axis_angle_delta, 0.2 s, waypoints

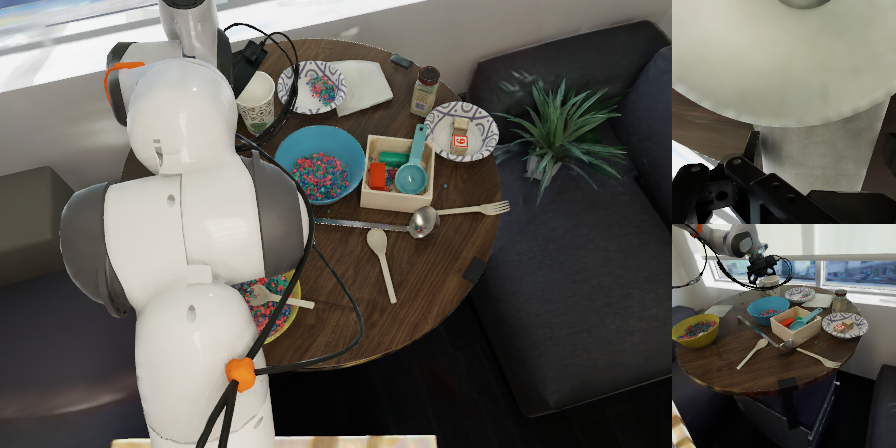R 755 162 48, 25 14 -96, -86 48 -16, 88. Camera 51 -113 861, 45 1 -89, 1 -100 0

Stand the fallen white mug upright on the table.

position: 1.0 0.5 -1.4; rotation: -0.18 -0.97 -0.19 1.1; gripper: 8.8
